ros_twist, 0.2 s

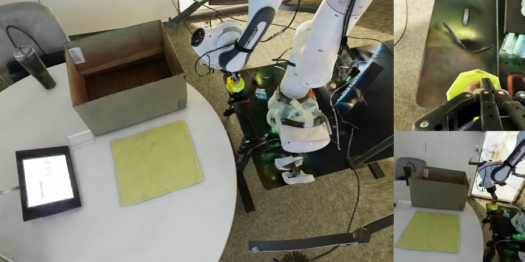R 171 -165 159, -57 -6 -82, -13 99 2, 0. Camera 508 537 1062, -9 -45 -89, -98 20 0

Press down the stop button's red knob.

twist: {linear: {x: -0.002, y: 0.001, z: -0.015}, angular: {x: 0.01, y: 0.02, z: -0.01}}
gripper: {position: 0.000}
